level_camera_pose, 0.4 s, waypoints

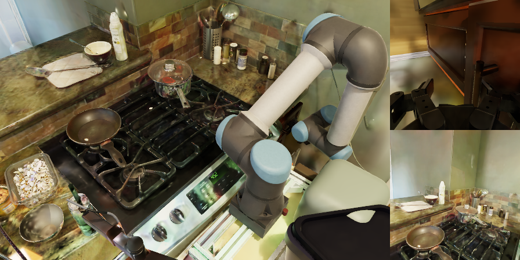R 487 1001 1003, -18 87 45, -65 -45 61, 67. Camera 1052, 0 69 72, 100 0 0
R622750501482587545435455561067

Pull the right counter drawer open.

R627748496487590541433461564052
